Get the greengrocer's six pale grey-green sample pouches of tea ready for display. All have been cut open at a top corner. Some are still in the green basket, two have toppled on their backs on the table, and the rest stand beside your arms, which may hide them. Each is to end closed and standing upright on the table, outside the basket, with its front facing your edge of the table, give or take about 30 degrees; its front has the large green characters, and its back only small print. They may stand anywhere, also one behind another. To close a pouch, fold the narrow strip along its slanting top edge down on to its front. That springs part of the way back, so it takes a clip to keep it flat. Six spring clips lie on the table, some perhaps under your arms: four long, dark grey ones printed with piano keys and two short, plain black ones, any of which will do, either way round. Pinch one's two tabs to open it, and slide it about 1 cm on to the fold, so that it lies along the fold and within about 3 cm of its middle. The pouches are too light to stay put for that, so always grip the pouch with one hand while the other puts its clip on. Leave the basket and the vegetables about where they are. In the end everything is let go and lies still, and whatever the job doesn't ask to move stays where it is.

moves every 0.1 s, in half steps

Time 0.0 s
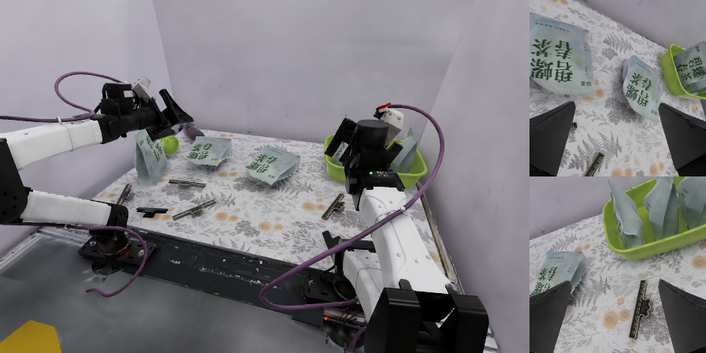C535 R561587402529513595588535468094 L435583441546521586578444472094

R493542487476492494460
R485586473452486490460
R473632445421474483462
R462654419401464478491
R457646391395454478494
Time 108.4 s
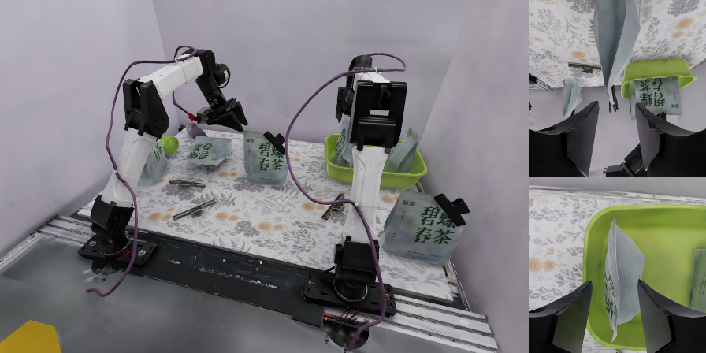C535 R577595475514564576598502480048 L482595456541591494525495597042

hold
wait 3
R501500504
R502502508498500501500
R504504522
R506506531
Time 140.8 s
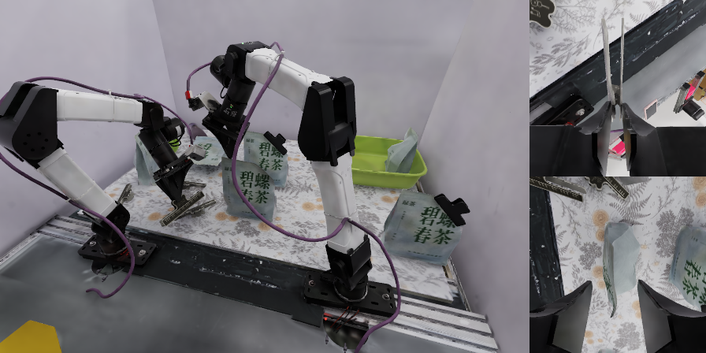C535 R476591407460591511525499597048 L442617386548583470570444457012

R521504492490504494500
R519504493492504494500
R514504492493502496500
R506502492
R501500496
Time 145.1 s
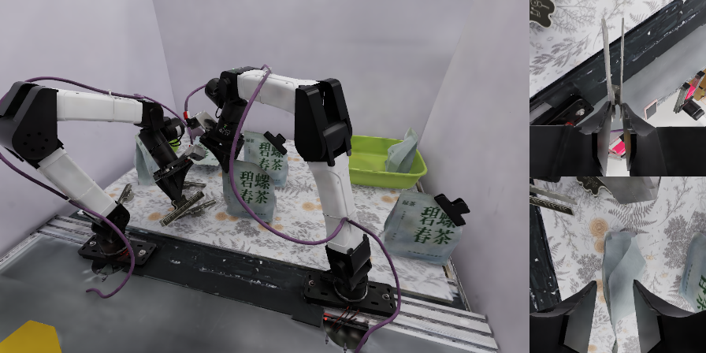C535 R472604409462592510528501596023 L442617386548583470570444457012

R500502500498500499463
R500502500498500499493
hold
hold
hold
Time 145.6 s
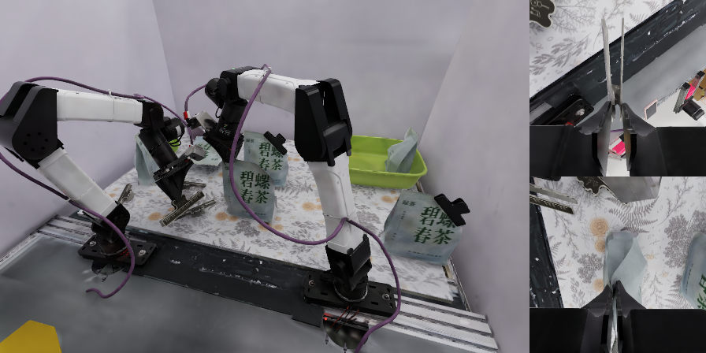C535 R472604408462592510528502596000 L442617386548583470570444457012

hold
R494484500496506501500 L504482509503480505490
R491468498491512504500 L508464521507460513490
R480426518490544532500 L514420536521434509490
R472392536490574558500 L516384545532416504490
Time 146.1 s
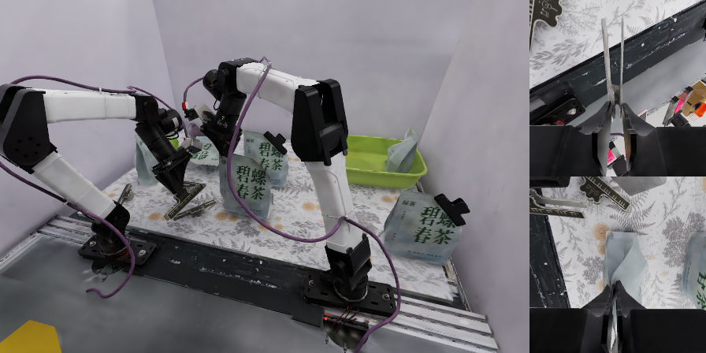C535 R470599409460591511533503594000 L443613389550584479576446464012

R478376543485592578500 L515360540537408490490
R489350559489600594500 L509352535534406481490
R500334562494600603500 L497356534531406469490
R498328565497598606500 L490356540531408461490
R494340580499598608500 L482356550535408452490
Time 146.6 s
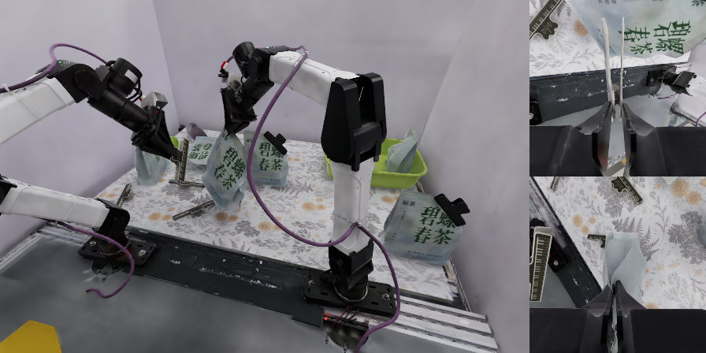C535 R472580417437568537574538555001 L443581392561572532578438493012

R490352598502600609500 L479350563541410444490
R486374621506606608500 L475350587548410438490
R485386640510612607500 L472344605553410434490
R482398645514614608500 L464346621559410433490
R479402642521614610500 L458348631561408432490
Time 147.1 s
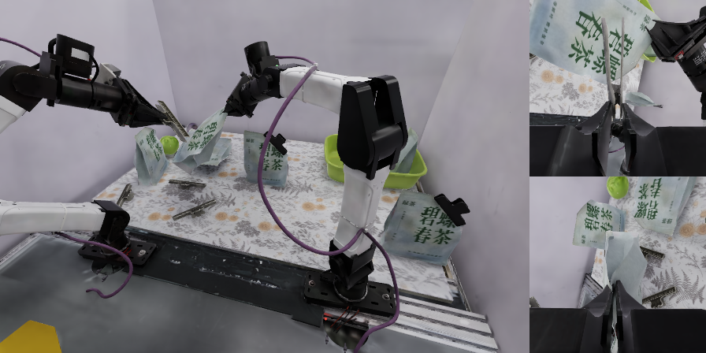C535 R470570435446541574565576506001 L438560401555541573555416506012

R474422621523606612500 L454370630557408433490
R471448603523598612500 L450390625552410437490
R482470575520582598500 L452412601543422443490
R493470552521568588500 L451424581538432447490
R504462530522550569500 L456438555530448455490
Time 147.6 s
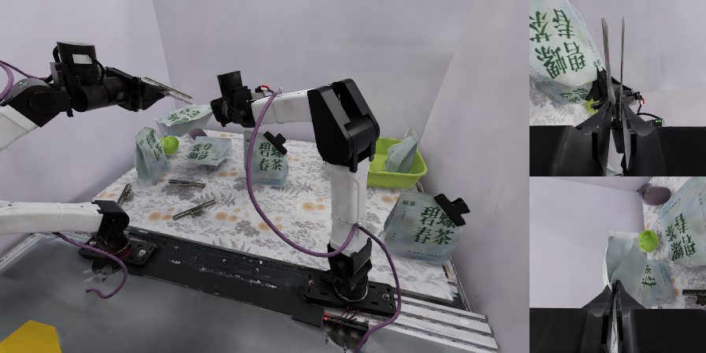C535 R462574448474522594525595485000 L434550418528514595530405505012

R507456517523538556500 L465452538524460465490
R507458511521526540500 L475464523518474475490
R506466507518516528500 L483474515514482482490
R505472505514512521500 L487480512510486485490
R507474502513508517500 L490482509511490487490
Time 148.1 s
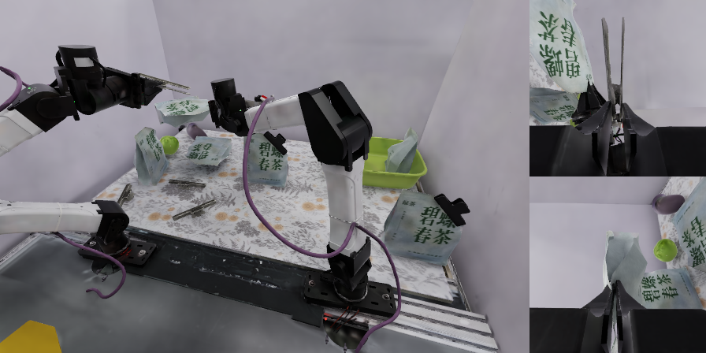C535 R461573450482516597511598486000 L431547420519507598523403503012

R507472502513508517500 L490484509509490487490
R507472502512506515500 L492484508510492489490
R504472501512506515500 L490482509510492489490
R504474501512506515500 L491482506510492489490
R504474501512506513500 L491484506510492489490
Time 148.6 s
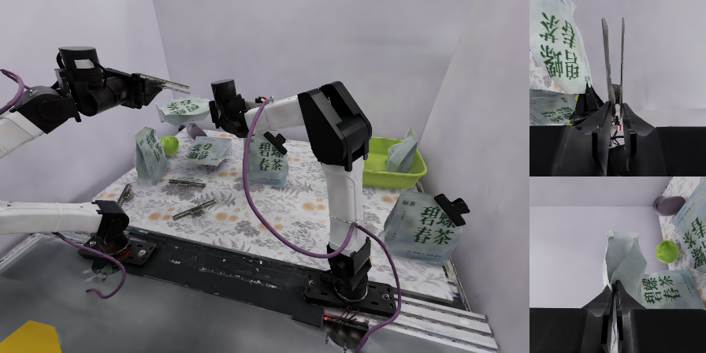C535 R462573450483515597509599487000 L431547421517506598521402502012

R502472501511504512500 L493484504508494492490
R501470502511502510500 L497486503505496495490
R501474502508502508500 L500490500
R500484500505500505500 L502494499
R500492500
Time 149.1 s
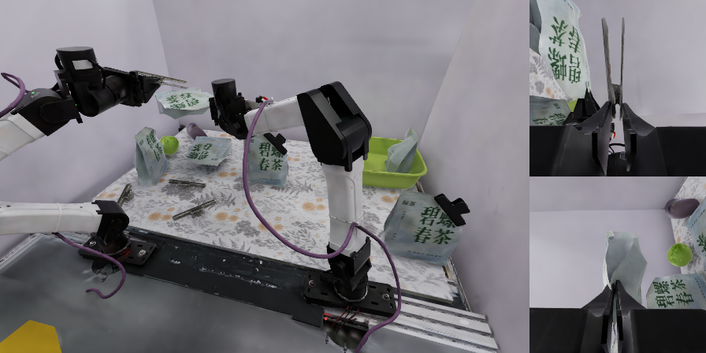C535 R462570450485509598504600492000 L430545421514502599517401499012

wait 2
R498504499
R499504498
R499504498
R499504498
R499504498
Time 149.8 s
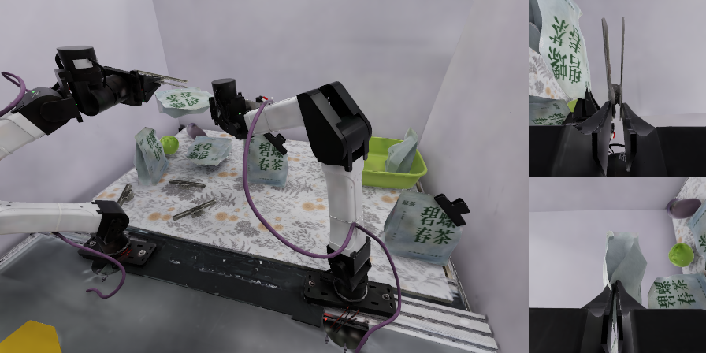C535 R462569450485508598504600492000 L430545421514502599517401499012

hold
L500504500
L500506500
L500506500
hold
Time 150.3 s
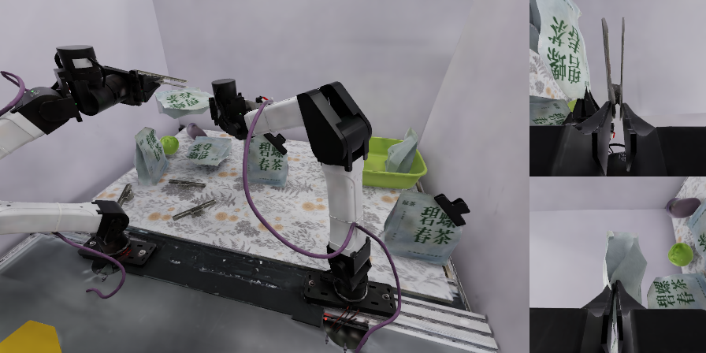C535 R462570450484508598504600492000 L430545421514502599517402500012

hold
hold
hold
hold
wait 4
L498514501498494486490
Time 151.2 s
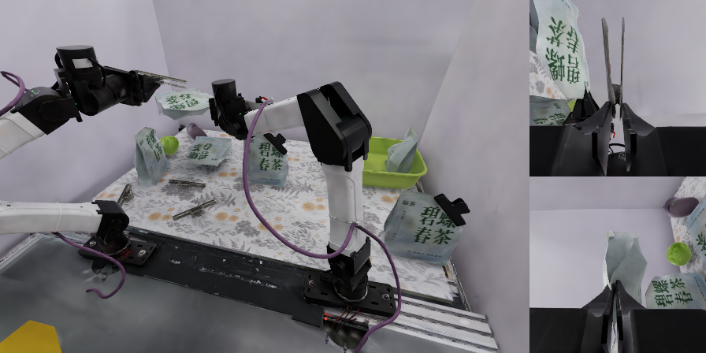C535 R462570450484509598504600491000 L430545421515502599517401500012

L498528501497490474490
L507566496492488463490
L511590493490486455490
L519604485491490457490
L522606480491494459490
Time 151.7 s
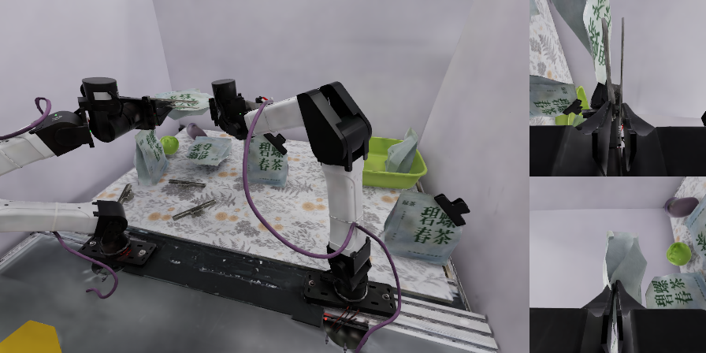C535 R462570450484509598504600491000 L436563419517509598503400508012

L520582489497500472490
L518558499502502483490
L509524520504500491490
L508504531504500493490
L501494537503498495490
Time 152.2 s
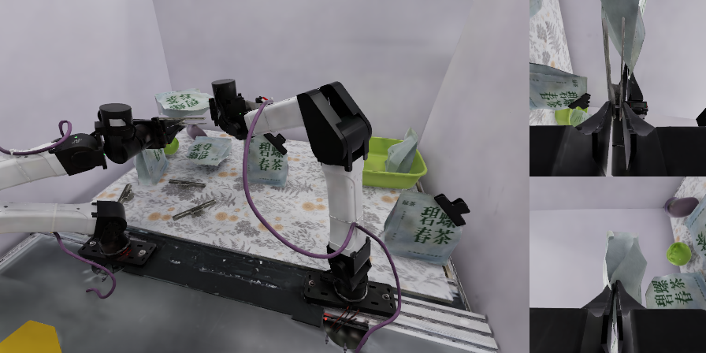C535 R462570450484509598504600491000 L438573420518509598495401510012

L505498536502498501490
L509494525
L505486517502500506490
L503472512
L499458511
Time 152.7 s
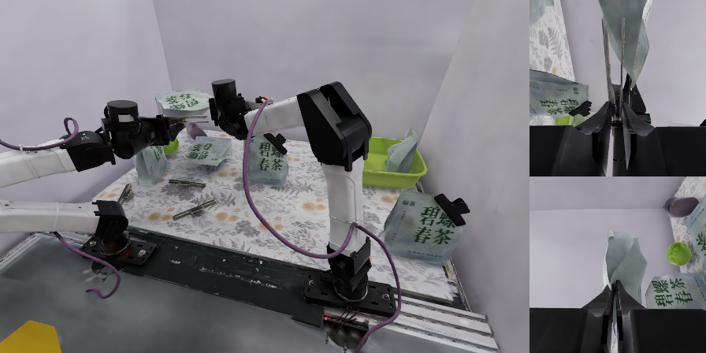C535 R462570450484509598504600491000 L439574424517511598496401512012

L499450511
L496454509
L501460512503502503490
L502460514
L501470518504502501490
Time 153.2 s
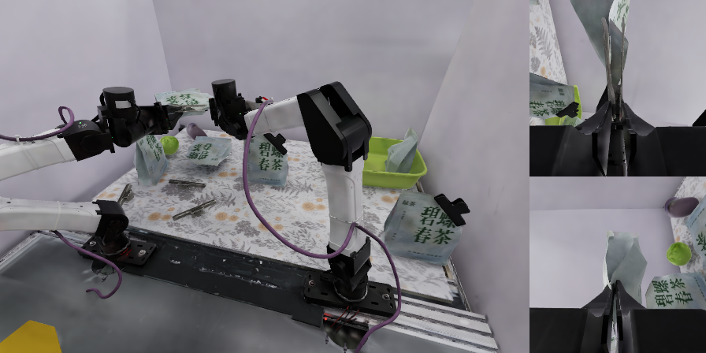C535 R462570450484509598504600491000 L439566426517510598494401511012

L503478520
L499488521503500503490
L497488521503498503490
L494484508505496503490
L489480497505494503490
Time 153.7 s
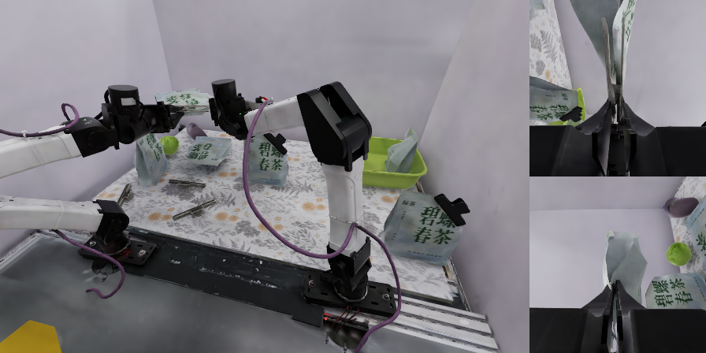C535 R462570450484509598504600491000 L439568429516513598496401513012

L488476485508496500490
L488474476508496498490
L490484478508498498490
L493500483506498498490
L493512496
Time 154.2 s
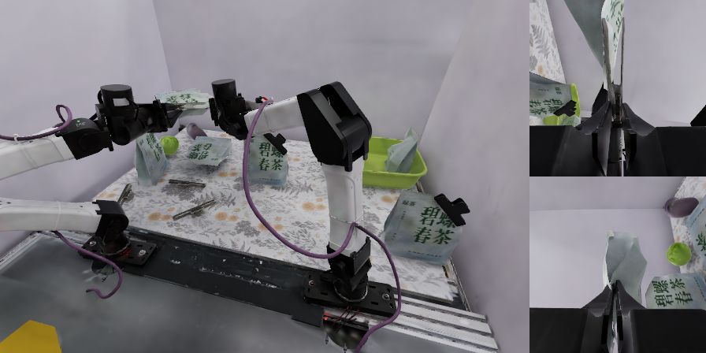C535 R462570450484509598504600491000 L439565425518509598494401510012

L495524503501496504490
L496520507501496504490
L495508505
L497500505
L495500505
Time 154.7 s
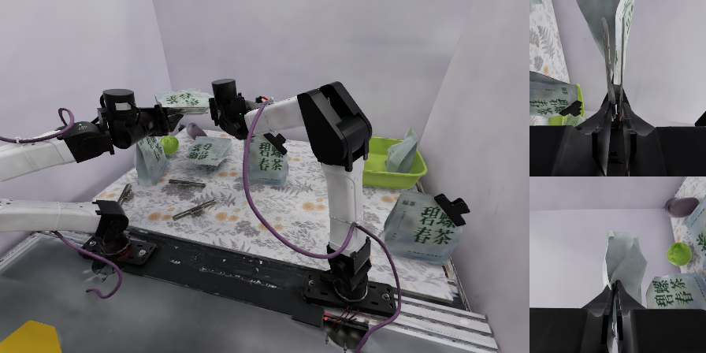C535 R462570450484509598504600491000 L439568425518510598495401511012

L495500505
L497502505
L497502503
L495502503
L495498503
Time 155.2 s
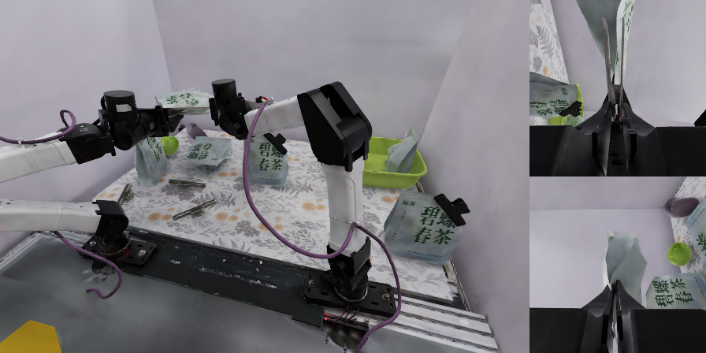C535 R462570450484509598504600491000 L439568426518509598495401510012

L494498502
hold
hold
hold
hold
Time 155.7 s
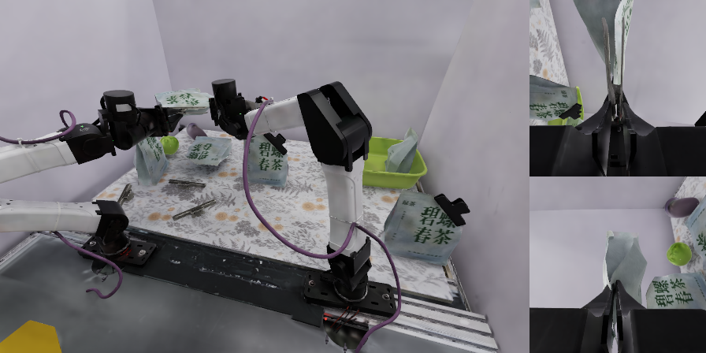C535 R462570450484509598504600491000 L439568426516509598496401509012

hold
R493500498500498500500 L498500501500498500490
R488500495500496500500 L495502503
R483498490501494502500 L493502504499496502490
R478498485501492502500 L491502504499496502490
R473498482501492502500 L491502504499494502490
R472498480501492502500 L489502507499494502490
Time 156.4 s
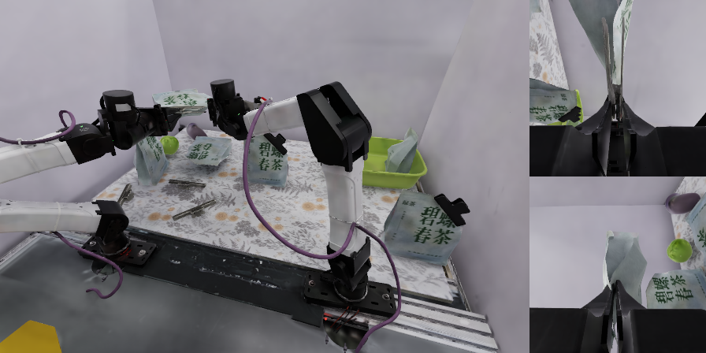C535 R460570449482509598504600491000 L438568426514508599495401509012

R475498484501492502500 L489502507499494502490
R480498487501494502500 L491502506
R488498493 L495504503
R490498494 L497504503
R490498494
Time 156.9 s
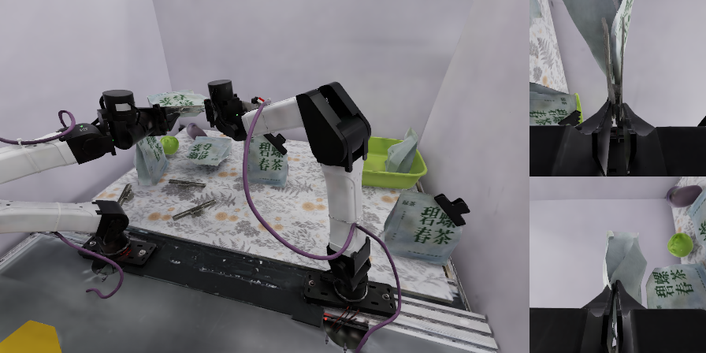C535 R458570447480509597505600491000 L436568427512508599495401509012

R490498494
R491498496
R493498496
R495498497
hold
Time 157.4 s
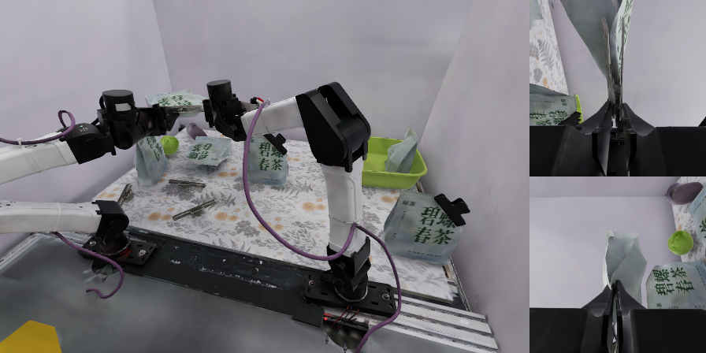C535 R457570446479509597505600492000 L436568427511508599495400509012

hold
hold
hold
hold
hold
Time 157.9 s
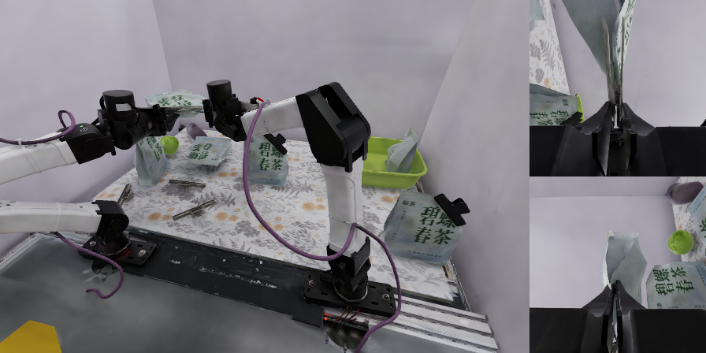C535 R457570446479509597505600492000 L436568427511509599496401509012

hold
hold
hold
hold
hold
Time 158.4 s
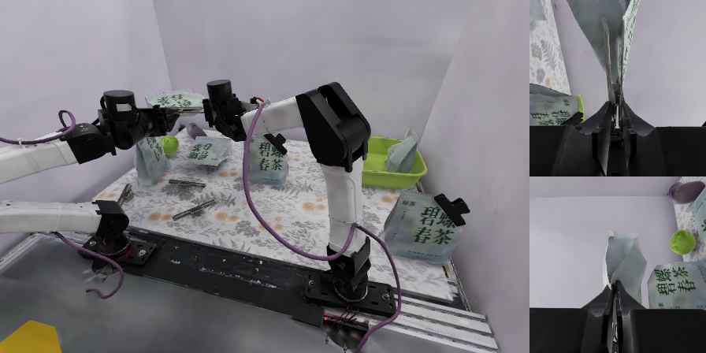C535 R457570446479509597504600492000 L436569427511509599496401510012

hold
L500496500
hold
L500496500502500499506
L500496500
L500496500502500499514
